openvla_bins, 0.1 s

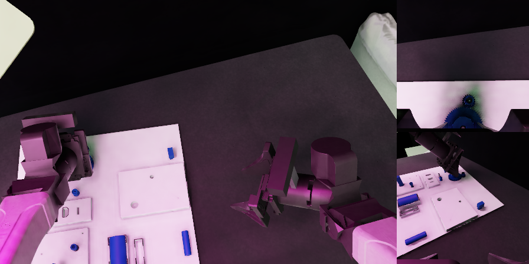R 87 114 687, -86 -8 50, 33 -84 44, 73. L -276 71 792, -11 -29 95, 99 -12 8, 42. Camera 769, 1 -46 -89

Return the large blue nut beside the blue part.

128 128 128 128 128 128 255 128 128 128 128 128 128 0
